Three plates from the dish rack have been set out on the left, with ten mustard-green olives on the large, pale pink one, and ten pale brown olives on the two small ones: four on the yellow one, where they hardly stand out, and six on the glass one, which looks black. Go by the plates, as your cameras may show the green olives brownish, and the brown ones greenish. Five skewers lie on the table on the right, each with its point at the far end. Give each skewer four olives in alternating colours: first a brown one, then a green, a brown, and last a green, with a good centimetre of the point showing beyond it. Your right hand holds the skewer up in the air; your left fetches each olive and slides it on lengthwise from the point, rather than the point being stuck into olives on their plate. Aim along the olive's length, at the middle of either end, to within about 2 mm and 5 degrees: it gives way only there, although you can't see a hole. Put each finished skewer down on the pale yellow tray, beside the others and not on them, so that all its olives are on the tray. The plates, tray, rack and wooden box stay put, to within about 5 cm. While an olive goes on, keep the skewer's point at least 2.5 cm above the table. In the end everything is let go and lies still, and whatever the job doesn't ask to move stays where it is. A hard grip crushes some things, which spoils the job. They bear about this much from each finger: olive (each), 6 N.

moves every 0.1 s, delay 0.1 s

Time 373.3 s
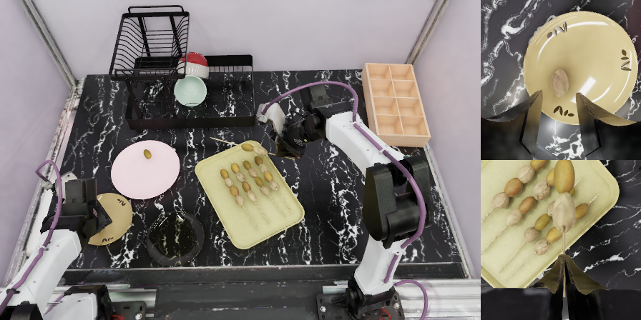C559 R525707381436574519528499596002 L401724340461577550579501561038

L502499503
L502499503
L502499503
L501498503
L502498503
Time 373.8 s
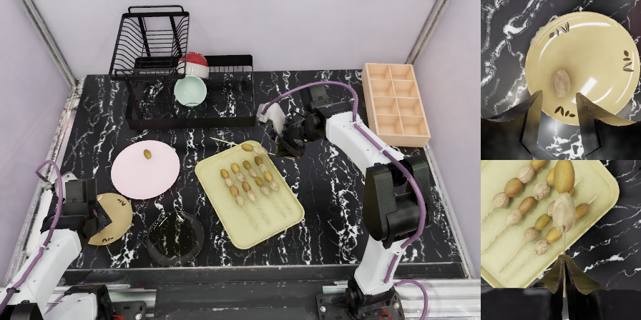C559 R525707381436574519528499596002 L401724340460577549579501562038

L501498503
L501498503
L501498504502501499500
L501499505
L502502506503501499500
L502505507503501499500
L502509506503501499500
L502514504
L502518501
L502520499
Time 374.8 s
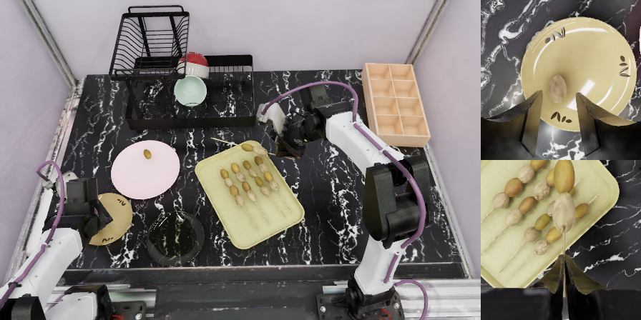C559 R525707381436574519528499596002 L401725342460576551579500562038

L502518499
L503517499501501499500
L503512500
L502509500
L501506499
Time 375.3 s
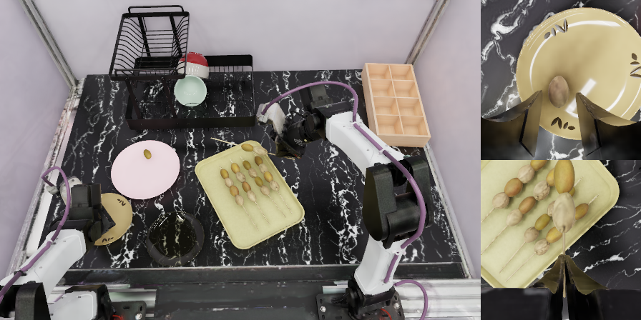C559 R525707381436574519528499596002 L401731341460577550579500562038

L501505499
L502506498
L503506498
L502506497499501499495
L502505497499501499495
